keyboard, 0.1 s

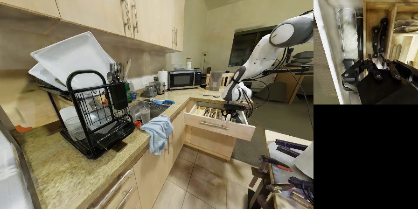R 633 496 792, 1 100 0, -84 0 54, 30. Camera 382, -2 36 93, 100 5 0

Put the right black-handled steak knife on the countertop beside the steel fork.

> f2 x1
